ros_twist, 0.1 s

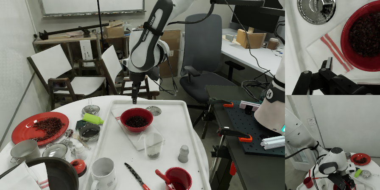R 549 -192 138, 7 2 -100, 0 100 2, 83. Camera 434 572 638, 9 -85 -52, -99 -10 0

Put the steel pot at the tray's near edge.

twist: {linear: {x: 0.098, y: 0.081, z: 0.000}, angular: {x: 0.00, y: 0.01, z: -0.09}}
gripper: {position: 0.083}
